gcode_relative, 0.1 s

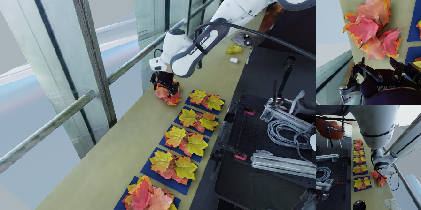R 708 -40 54, 16 4 -99, -98 8 -15, 90. Camera 345 637 682, 37 -64 -68, -87 -50 0

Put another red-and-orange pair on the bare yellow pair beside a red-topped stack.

G91 G1 X0.6 Y-0.1 Z-2.0 A0.0 B0.0 C0.2 S89.8
